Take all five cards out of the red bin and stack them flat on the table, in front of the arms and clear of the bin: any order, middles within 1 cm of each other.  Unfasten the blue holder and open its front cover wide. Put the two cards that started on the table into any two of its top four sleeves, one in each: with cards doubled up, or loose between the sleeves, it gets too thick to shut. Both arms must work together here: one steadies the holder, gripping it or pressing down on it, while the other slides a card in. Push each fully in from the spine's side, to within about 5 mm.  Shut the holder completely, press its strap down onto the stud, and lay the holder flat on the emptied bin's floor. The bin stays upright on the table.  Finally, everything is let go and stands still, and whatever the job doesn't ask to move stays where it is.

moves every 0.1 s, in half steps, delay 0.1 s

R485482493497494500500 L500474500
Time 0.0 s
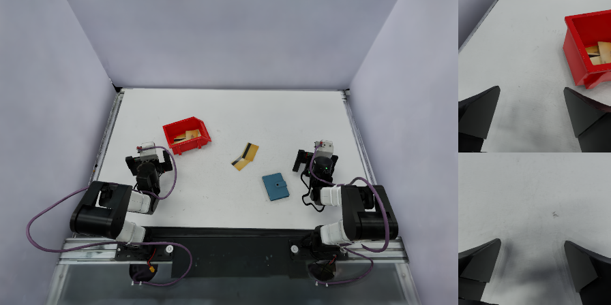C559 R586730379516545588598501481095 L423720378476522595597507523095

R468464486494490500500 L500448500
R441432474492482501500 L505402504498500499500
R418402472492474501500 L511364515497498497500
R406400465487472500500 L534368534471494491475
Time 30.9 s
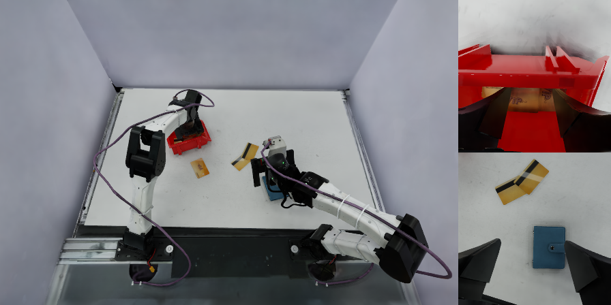C559 R536705356481563575596498526095 L457733411483592535593503537060

L515514489491500498485
L518514489491500498491
L516514490491500498493
L516514490493500499500
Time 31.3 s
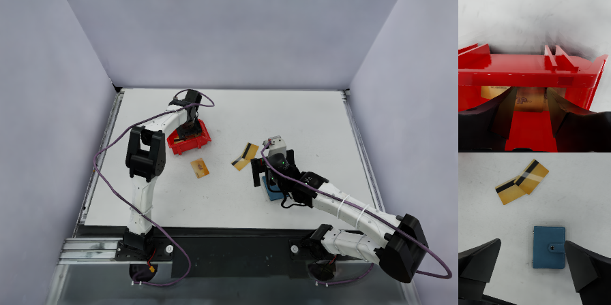C559 R536705356481563575596498526095 L457733410484592535593503537044

L516514490493500499500
L516514490493500499500
L516498490493500499500
L513478490493500499500
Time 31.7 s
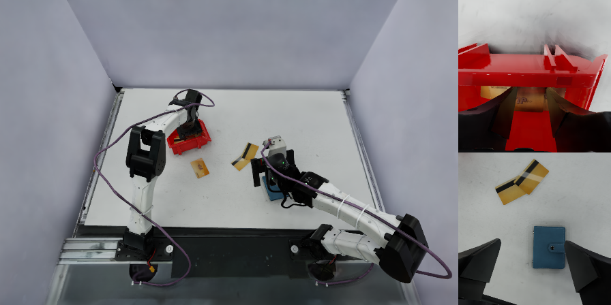C559 R536705356481563575596498526095 L458733410484593534593503537043

L508460494493500499500
L503440500
L498416506
L495404503
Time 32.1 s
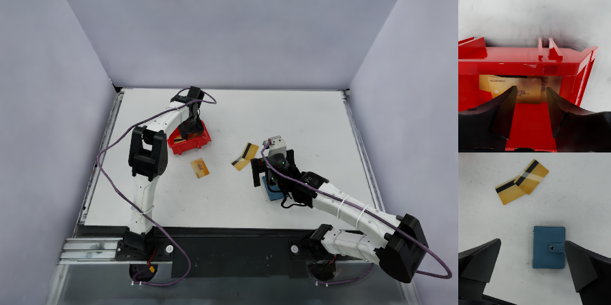C559 R536705356481563575596498526095 L460729410485594531593503536043

L493402496503498503500
L489404491
L482422474510498506526
L477430465519498508526
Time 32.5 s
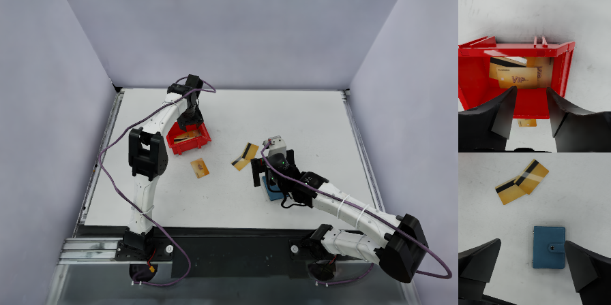C559 R536705356481563575596498526095 L461716411486593533593502536047

L473450458522498511519
L477438475532498509500
L485436505536496504500
L487448518529496503500
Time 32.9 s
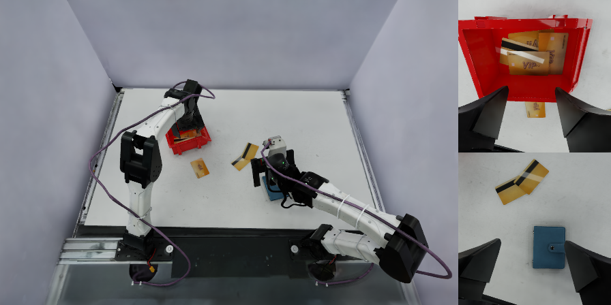C559 R536705356481563575596498526095 L458714402483593534594504535069

L488460524523496504500
L487470518517496504500
L487470515515496505500
L485472511515496505500
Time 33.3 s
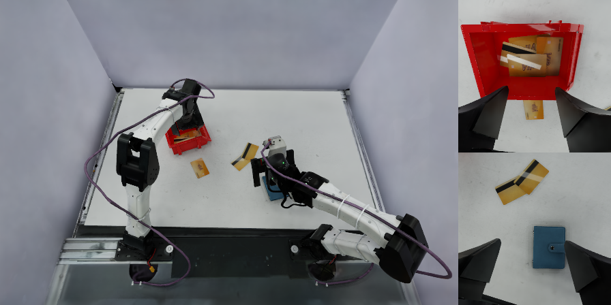C559 R536705356481563575596498526095 L458712404483591539593502535069

L488472508512496505500
L490474505510498503500
L495478506507498501500
L499490504
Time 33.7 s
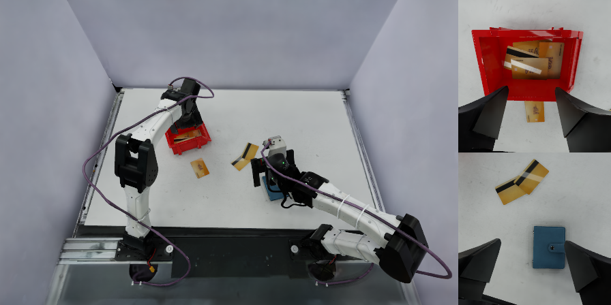C559 R536705356481563575596498526095 L457709405481588543593502537069

hold
L501504498
L501504498
L501504498
L501504498
L501504498
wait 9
L493520505493498496524
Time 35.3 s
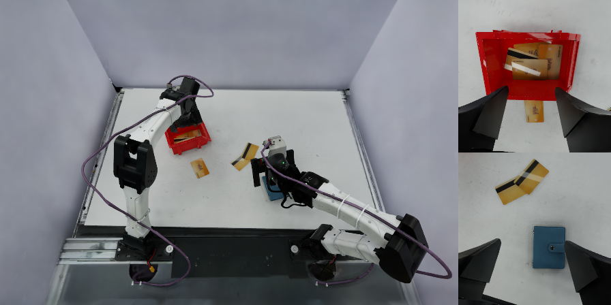C559 R536705356481563575596498526095 L457708405480588544593502537069

L487538510487498494524
L484572513475496489517
L480602514465492486500
L482606511472494487500
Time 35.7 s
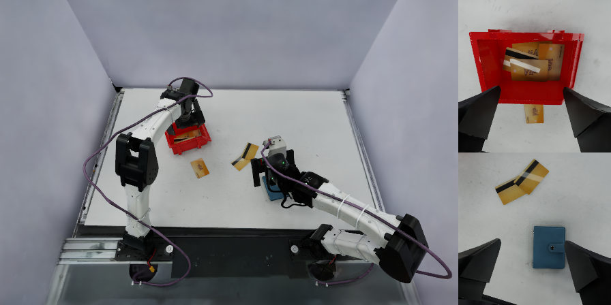C559 R536705356481563575596498526095 L456713406482590539592502538093

L492596501481496489500
L503568497491500492500
L509552502498500493500
L506540505
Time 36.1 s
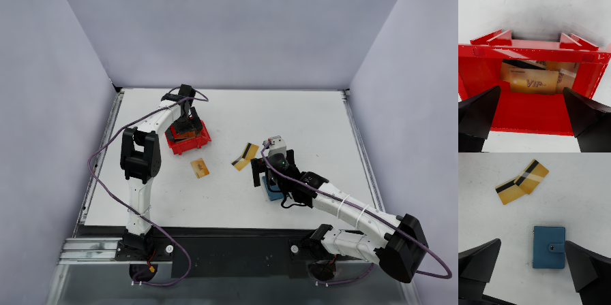C559 R536705356481563575596498526095 L454726406484595529591503540093

L505532504
L503526500
L503524500
L501524498
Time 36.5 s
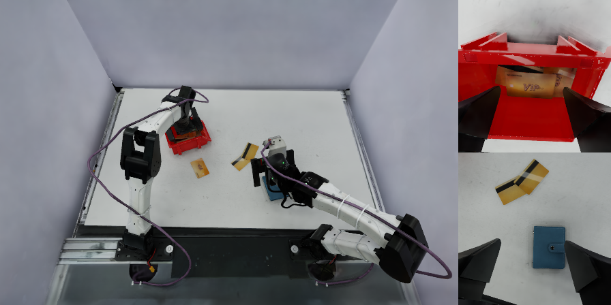C559 R536705356481563575596498526095 L454728407486594530591501541093

L500524497
L501522496
L498516496
L498506499
